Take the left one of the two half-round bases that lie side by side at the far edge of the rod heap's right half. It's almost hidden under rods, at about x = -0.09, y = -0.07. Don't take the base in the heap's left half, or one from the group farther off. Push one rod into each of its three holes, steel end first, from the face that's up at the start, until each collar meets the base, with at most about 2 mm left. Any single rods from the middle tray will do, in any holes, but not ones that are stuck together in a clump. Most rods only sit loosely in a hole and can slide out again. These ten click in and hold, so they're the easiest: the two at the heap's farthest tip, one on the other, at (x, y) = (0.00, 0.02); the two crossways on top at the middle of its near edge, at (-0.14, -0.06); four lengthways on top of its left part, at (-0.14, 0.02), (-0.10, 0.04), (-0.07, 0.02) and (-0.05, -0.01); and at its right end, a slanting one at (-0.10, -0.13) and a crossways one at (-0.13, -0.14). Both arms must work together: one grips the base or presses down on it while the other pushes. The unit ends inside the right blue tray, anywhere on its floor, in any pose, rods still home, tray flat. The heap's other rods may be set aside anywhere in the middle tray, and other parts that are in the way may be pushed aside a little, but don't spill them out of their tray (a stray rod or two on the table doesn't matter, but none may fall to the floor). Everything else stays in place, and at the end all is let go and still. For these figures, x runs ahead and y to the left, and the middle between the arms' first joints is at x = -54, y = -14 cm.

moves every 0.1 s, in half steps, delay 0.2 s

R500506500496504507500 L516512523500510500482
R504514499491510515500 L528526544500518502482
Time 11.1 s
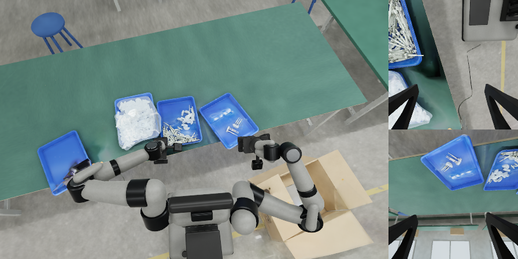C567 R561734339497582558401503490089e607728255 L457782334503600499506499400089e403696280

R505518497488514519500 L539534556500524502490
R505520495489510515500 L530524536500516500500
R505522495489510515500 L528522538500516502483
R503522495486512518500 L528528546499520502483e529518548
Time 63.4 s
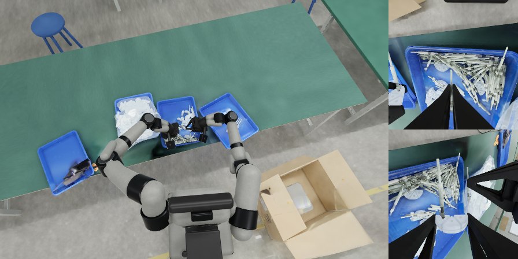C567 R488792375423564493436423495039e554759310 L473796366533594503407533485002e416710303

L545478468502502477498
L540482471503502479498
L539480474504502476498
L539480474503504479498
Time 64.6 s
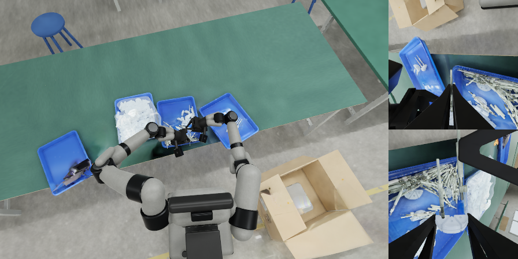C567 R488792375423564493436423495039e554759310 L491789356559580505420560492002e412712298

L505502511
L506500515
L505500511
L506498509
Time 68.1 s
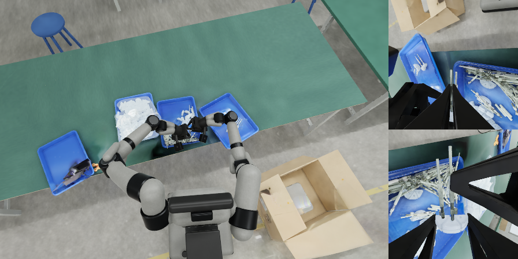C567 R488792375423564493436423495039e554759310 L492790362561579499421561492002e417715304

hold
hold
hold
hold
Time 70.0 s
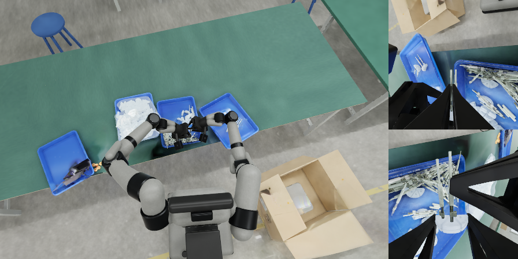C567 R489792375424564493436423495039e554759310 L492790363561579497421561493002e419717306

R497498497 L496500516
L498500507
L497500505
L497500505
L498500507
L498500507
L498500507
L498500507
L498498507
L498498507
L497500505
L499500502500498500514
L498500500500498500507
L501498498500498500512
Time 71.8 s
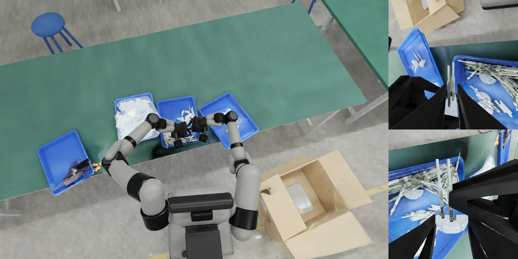C567 R488792375423564493436423495039e554759310 L491791365561579500421561491015e419717305

L443504488486506526500
L445530485482506534500
L450536484482506534500
L451534488482508534500
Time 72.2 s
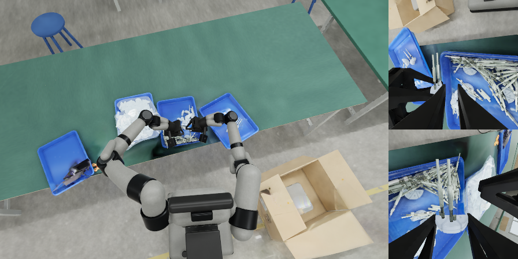C567 R488792375423564493436423495039e554759310 L479788365551586496414550488016e417710305

L449534488482508534500
L452534490481508532505
L456532489483506529506
L479518491490506517500
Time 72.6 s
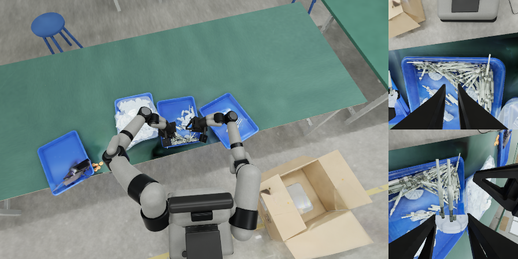C567 R488792375423564493436423495039e554759310 L466796363528595484404526485016e422709309

L485516489490506517500
L477520489488506519500
L479522489488506519500
L492514492492506510500
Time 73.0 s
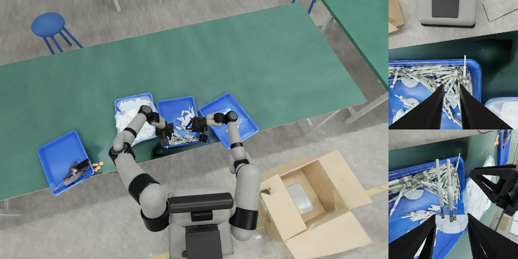C567 R488792375423564493436423495039e554759310 L459802363512596476402509485021e428710313

L503514489495506503500
L505516488
L503520487
L505518486
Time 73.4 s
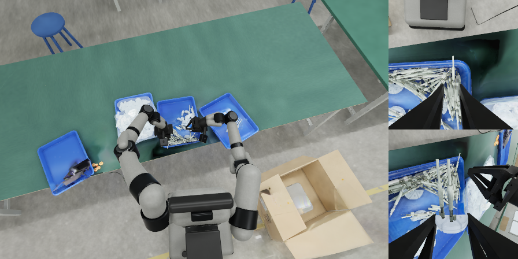C567 R488792375423564493436423495039e554759310 L456804362504596473401501486021e431711315

L508514490
L508510492
L510510491
L510512491
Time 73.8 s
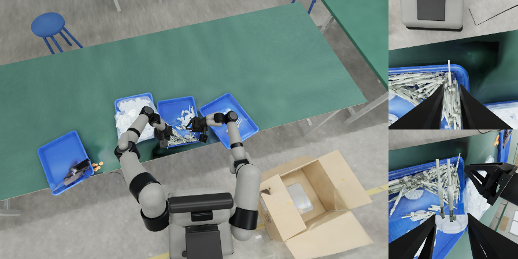C567 R488792375423564493436423495039e554759310 L455807361503596472401499487021e431713315

L510510491
L511506493
L511502493
L511500495
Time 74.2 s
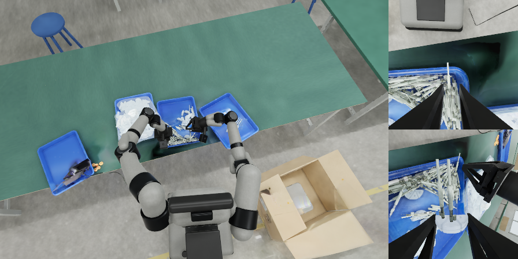C567 R488792375423564493436423495039e554759310 L454809360503596472401500487021e431714315

L511500493
L511500495
L507500496
L507502496
L503500497
hold
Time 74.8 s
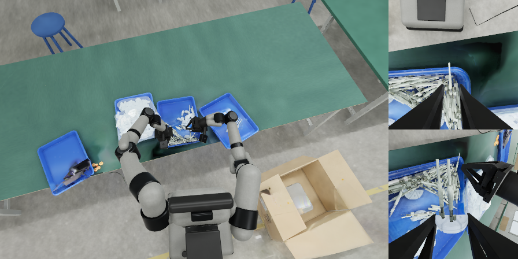C567 R488792375423564493436423495039e554759310 L455809360504596472401500487021e431715315

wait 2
L501504498500500500491
L503510497500500500491
L501516496500500500494
L500518494
L501514496
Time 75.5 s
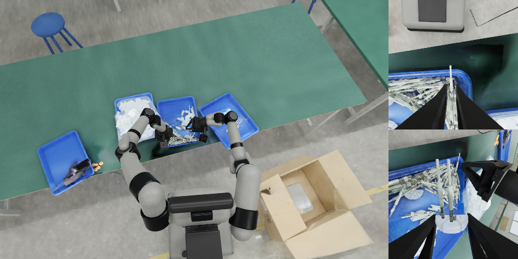C567 R488792375423564493436423495039e554759310 L456810359504596471401501488011e431715315

L502512500
L502512501
L500512500
L500512500
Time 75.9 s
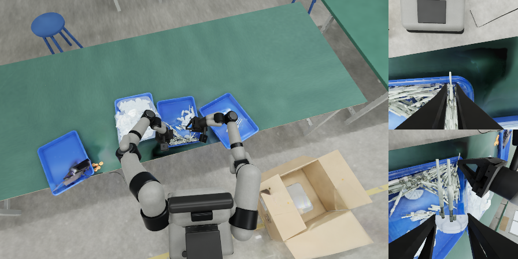C567 R488792375423564493436423495039e554759310 L456813358504595471401501488011e431717315

L498510500
L500508500500498502488
L500508500500498502488
L500506500
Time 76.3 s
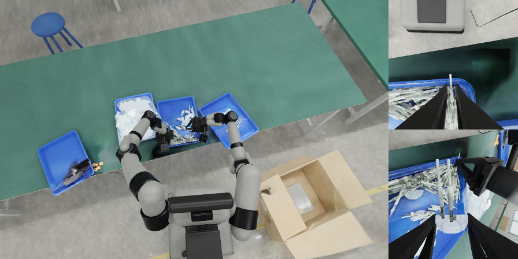C567 R488792375423564493436423495039e554759310 L456815358504596471401501488007e431718314

L500504500
L500504500
L500498494
L503492487
L502482485
L496476491
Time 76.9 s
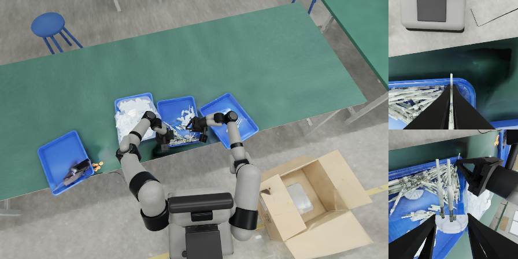C567 R488792375423564493436423495039e554759310 L456815358504596472401501487003e431718314

L491478498
L489486505
L489494505
L490496502
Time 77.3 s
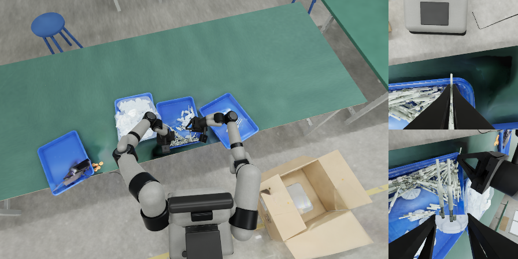C567 R488792375423564493436423495039e554759310 L458812355506595471401502487003e429716313

L490496502
L490496502
L490496502
L492496502
L494498501
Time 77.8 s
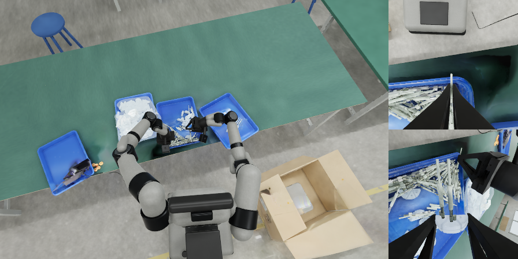C567 R488792375423564493436423495039e554759310 L458812355505596471401502487003e429715313

hold
hold
hold
hold
